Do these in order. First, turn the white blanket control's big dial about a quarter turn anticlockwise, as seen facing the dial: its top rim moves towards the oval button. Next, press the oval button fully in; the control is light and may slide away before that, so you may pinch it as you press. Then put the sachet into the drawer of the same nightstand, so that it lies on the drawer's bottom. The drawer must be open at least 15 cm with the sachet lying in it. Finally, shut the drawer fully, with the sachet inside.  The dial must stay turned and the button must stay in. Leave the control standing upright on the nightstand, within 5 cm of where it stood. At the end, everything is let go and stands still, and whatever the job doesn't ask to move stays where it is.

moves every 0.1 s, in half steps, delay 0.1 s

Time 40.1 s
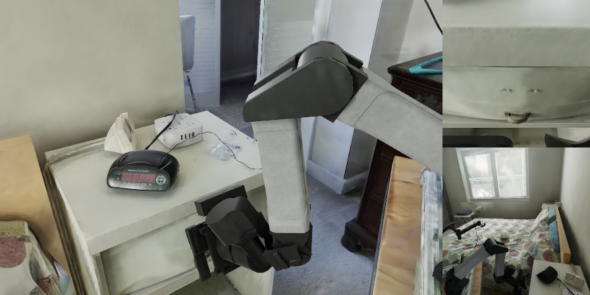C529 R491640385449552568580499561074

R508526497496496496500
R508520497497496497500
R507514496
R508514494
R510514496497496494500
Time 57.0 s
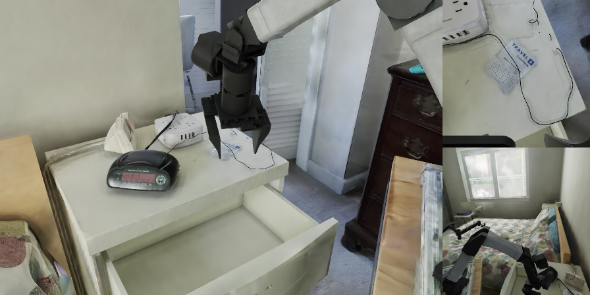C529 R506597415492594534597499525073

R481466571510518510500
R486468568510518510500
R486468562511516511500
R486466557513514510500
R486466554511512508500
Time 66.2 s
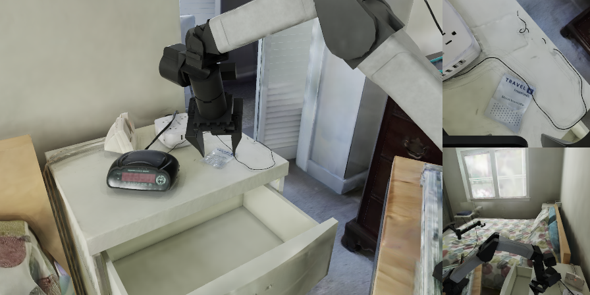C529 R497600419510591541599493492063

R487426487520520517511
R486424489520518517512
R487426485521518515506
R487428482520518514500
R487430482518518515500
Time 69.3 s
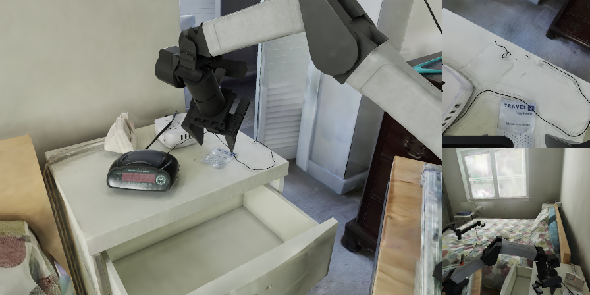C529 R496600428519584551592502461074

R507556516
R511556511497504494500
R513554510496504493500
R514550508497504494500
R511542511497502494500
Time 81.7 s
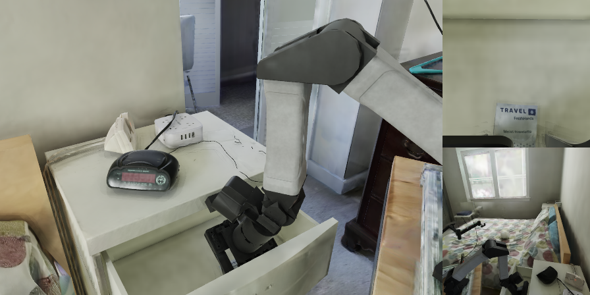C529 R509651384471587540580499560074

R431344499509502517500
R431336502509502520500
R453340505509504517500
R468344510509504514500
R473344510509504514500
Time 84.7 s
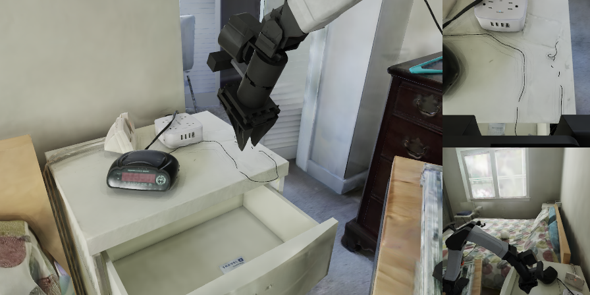C529 R509589409471589535579502561030

R499494507
R499496504
hold
hold
hold
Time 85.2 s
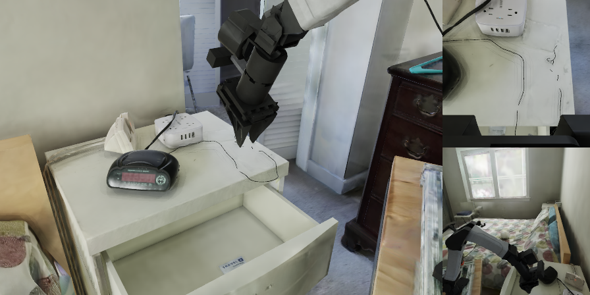C529 R509588410470589535579502561030

hold
R492516523
R482532547
R482534547
R481538551
R474534555
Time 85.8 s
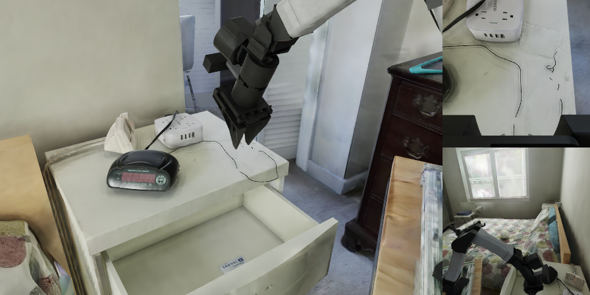C529 R507593417471589535580502560030

R474526553
R481528545
R482526538
R480524534
R487518524
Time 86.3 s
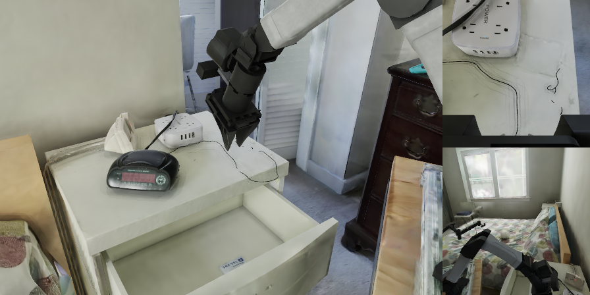C529 R502599426471589535579502561030

R490518516
R492518514
R492520511
R496516507
R496514507
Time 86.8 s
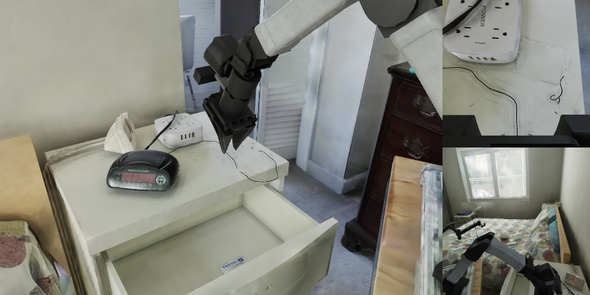C529 R501603429471589535579502561030

R493514510
R493516510
R496520510
R496516507
R496508507
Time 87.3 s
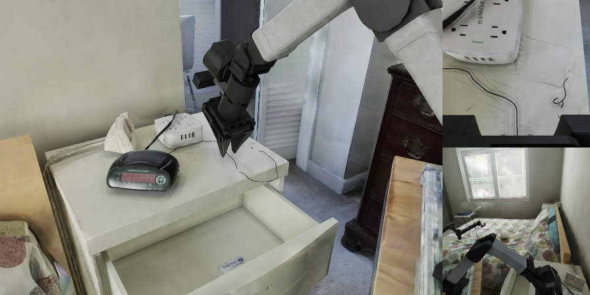C529 R500606430471589535579502561030

R497502506
R497500506
R497502506
R497502506
hold
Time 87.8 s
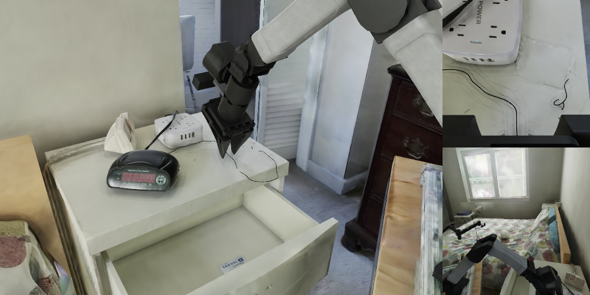C529 R500606430470589535579502561030

hold
hold
hold
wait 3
R500498500500500500495
R500500500500500500495
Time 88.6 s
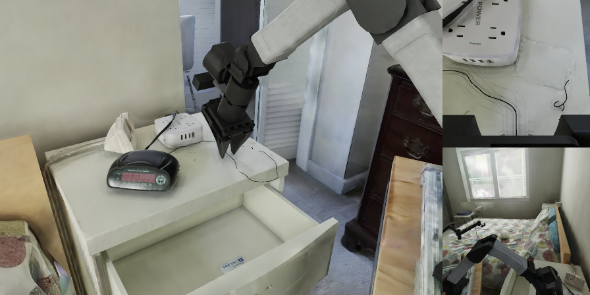C529 R500606430470589535579502561028

R500500500500500500495
R500500500500500500495
R501500499499500499495
R500500500500500500495
R501500499499500499495
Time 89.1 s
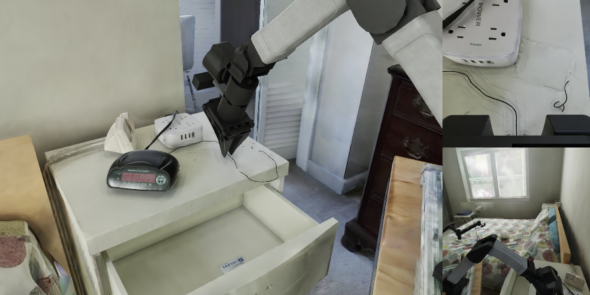C529 R500606431470589535579503561016

R503502497499500499495
R503502497499500499495
R503502497499500499495
hold
hold
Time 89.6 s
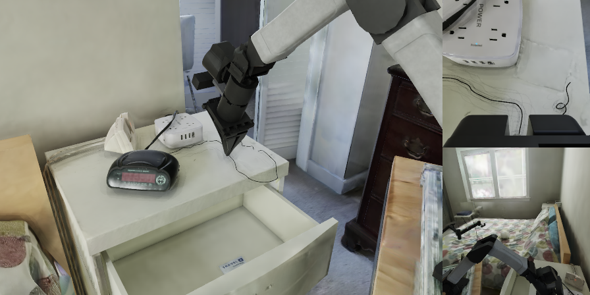C529 R500606431470589535579503561001

R501500499500500500496
hold
hold
hold
hold
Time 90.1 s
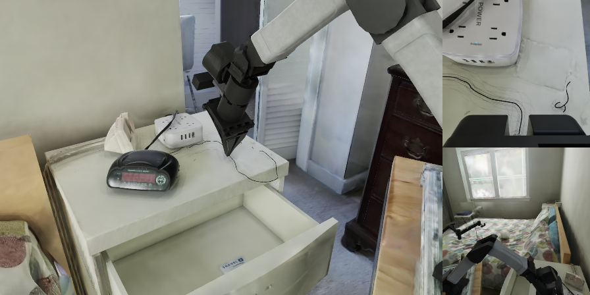C529 R500606430470589535579503561000

R499500513500496500507
R496500527500490500500
R495500525500490500500
R496498527500490500500
R495498523500488500500
R493498527501488501500
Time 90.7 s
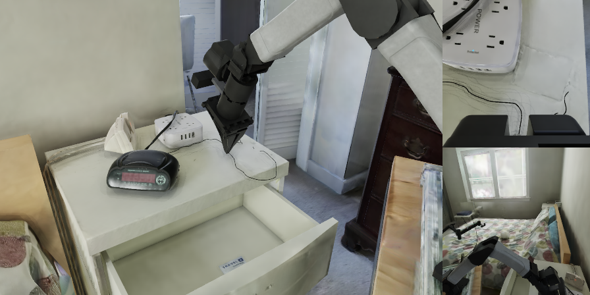C529 R499606434468589533576503565000

R496500518500492500500
R499500516500492500500
R497500517501492499500
R497500520501492499500
R497500523501494499500
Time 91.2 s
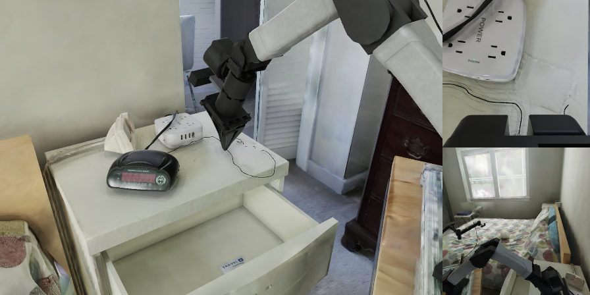C529 R498606437466589531572503569000

R499500521500494500500
R500500514
R501500510
R503500506
R503500506
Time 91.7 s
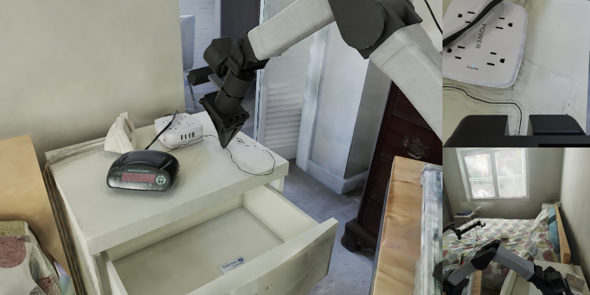C529 R497606440465589529570504572000

R503500506
R503500506
R503500506
R503500506
R503500503
hold
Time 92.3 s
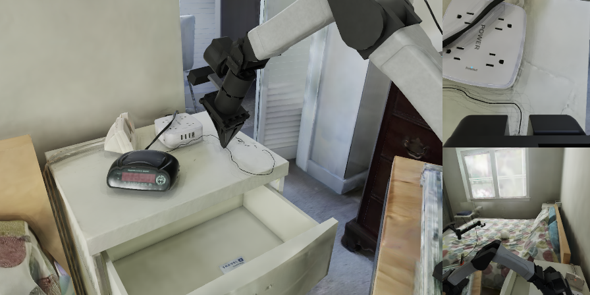C529 R497606440465589529570504572000

hold
hold
R500500500500500500530
R500500500500500500530
R500500500500500500518
R497500497
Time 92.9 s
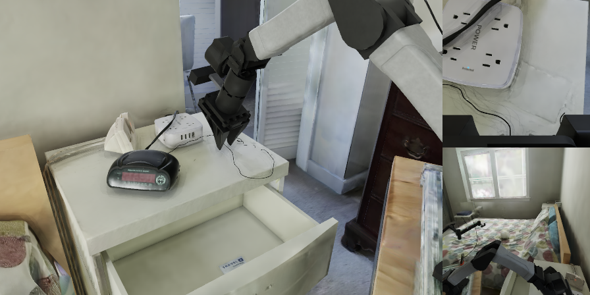C529 R498606441465589530570504571031

R496500496
R496500496
R496500496
R490458504509500506500
R485418513514500511500
R493400493516502513504
R500382472516506513505
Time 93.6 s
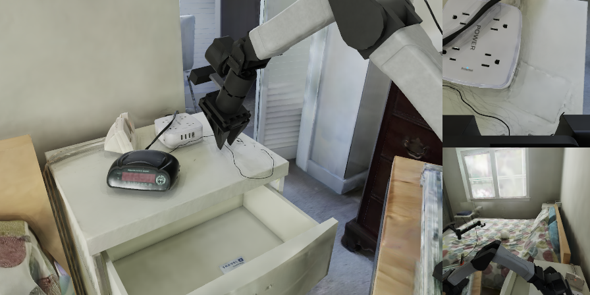C529 R498606441465589530570503571030

R511390446513508510512
R511416426509510508509
R515444411503510506500
R521462405500512503507
R525464409500514503507
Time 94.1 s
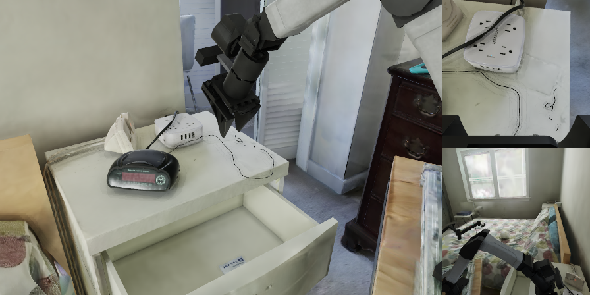C529 R502593429464587535572502569045

R522458418503514503505
R514456443504512504500
R510458453504510507508
R512464456503510506508
R514470452501508504500
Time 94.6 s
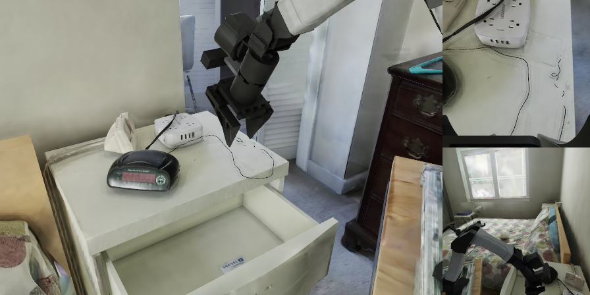C529 R506590417468588535576502565057

R510470456503506506500
R508472460504506504500
R508472466504506504500
R507474470504504504500
R508474472501504504500
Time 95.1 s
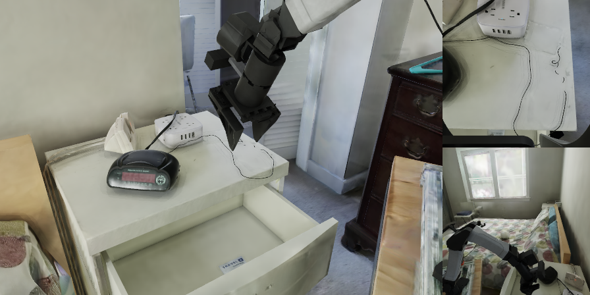C529 R508589411469588536578502563060

R508476472501504504500
R507476470501504504500
R507478473
R504478479
R503480483
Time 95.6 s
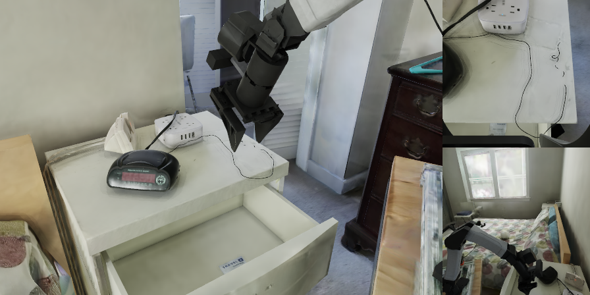C529 R509588408470588536579502561060

R504480484
R504480484
R503480483
R500482489
R499490493
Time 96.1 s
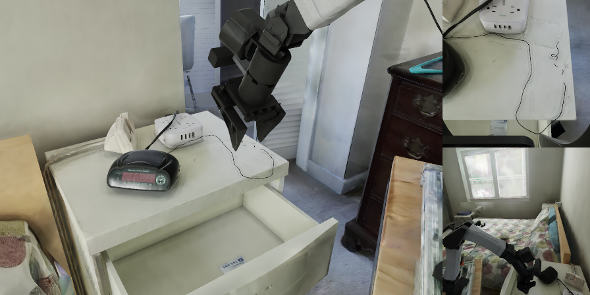C529 R509586407469588537579502561060

R503498497
R503502497
hold
hold
hold
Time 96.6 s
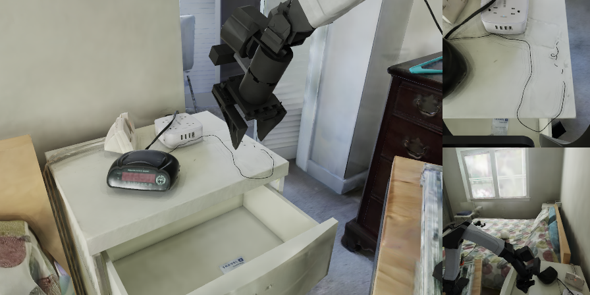C529 R509586406469587537579502561060

R511512525500504500490
R524524549500508500490
R527530555499508499500
R539544566496510496492
R540558570491510494490
R532556565493508496500
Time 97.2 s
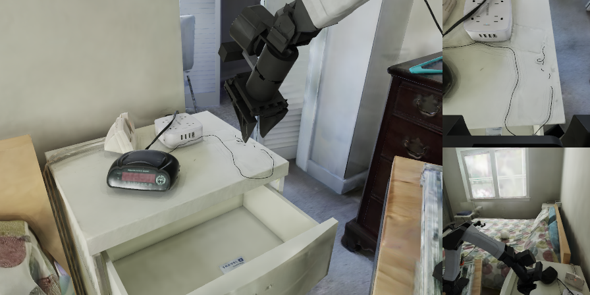C529 R514587414471587540583502556039

R526548573496508499492
R519540578496506501489
R516538575497504503500
R515542565496504501500
R510544552496502501495
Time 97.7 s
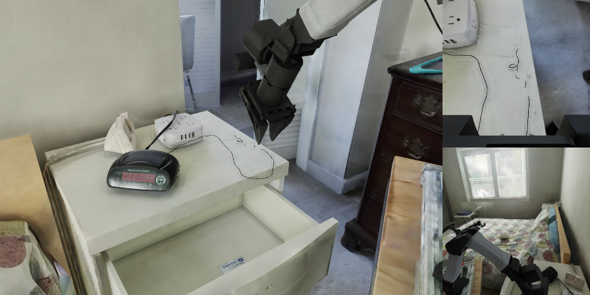C529 R521595426476588541588501548032

R505540544496500501495
R500540537
R496540533
R493538527
R496532521
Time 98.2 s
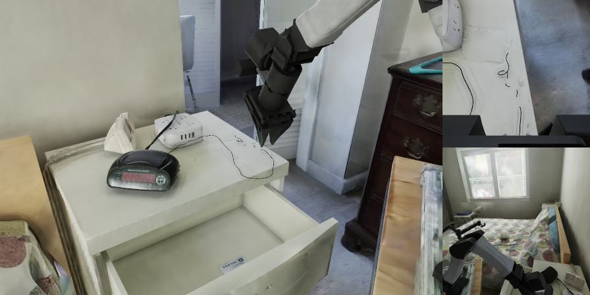C529 R522600430477589540588501547025

R497530523
R495532525
R496536527
R497538525
R500532523
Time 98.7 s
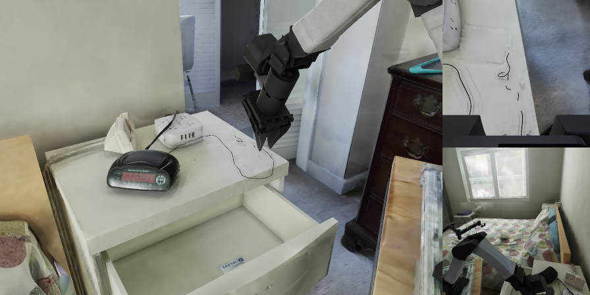C529 R521603431477589540588502547025

R499526521
R499520521
R497520520
R497520520
R497520520
R502518513
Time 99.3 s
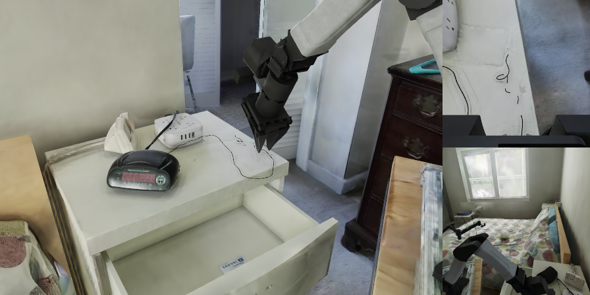C529 R521605433477589540588502547025

R501510507
R499504504
R497498503
hold
hold
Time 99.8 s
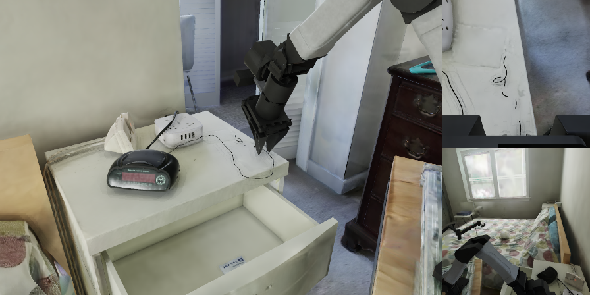C529 R521606434476589539588503548025

hold
R500500500501500499495
R500500500501500499495
R500500500501500499495
R501500499500500500495
R501502499500500500495
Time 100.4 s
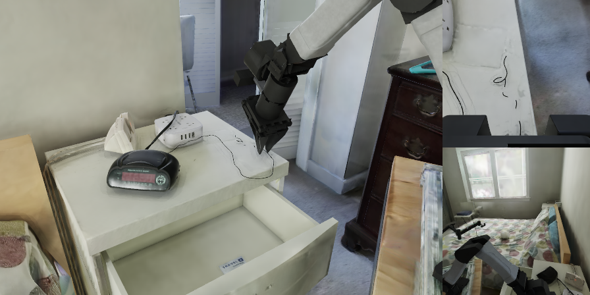C529 R521606434476589539588503548016

R501502499500500500495
R501502499500500500495
R503502497499500499495
R503502497499500499496
hold
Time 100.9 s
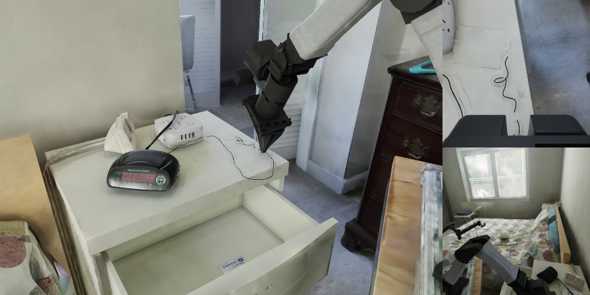C529 R521606435475589539588503548001

hold
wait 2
R499502510500498500507
R496502521500496500500
R495500534500494500500
R492496540501492501500
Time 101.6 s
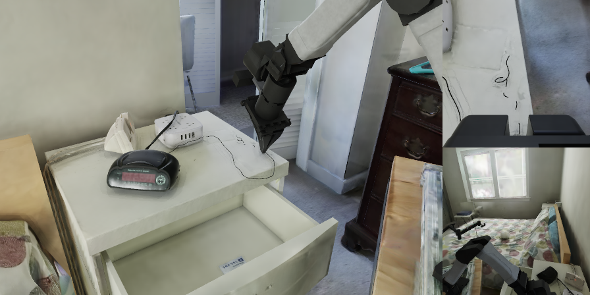C529 R521607436476589538587502549000

R489494543501492501500
R489494540501490501500
R488496538500490503500
R488496538500490503500
R490498527500492503500
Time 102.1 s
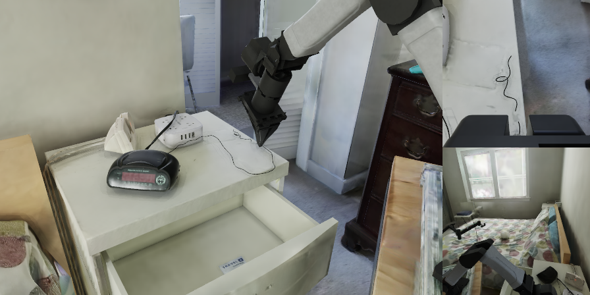C529 R520607443475589538585502553000

R493498516500494503500
R494498506500496503530
R496498504500498503530
R496498504500498503518
R496498504
